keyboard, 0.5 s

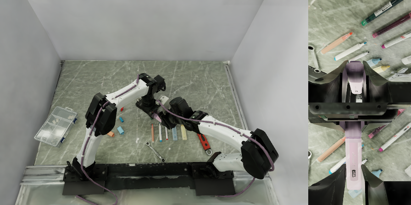R 81 862 415, -56 71 42, 60 0 80, 23. L 24 876 457, 0 100 -2, 59 2 81, 22. Camera 968, 3 85 52, 100 -3 0

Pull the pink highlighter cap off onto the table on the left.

R> d12 r4 w26 i1 e7 x23 L> a43 f6 s14 x22
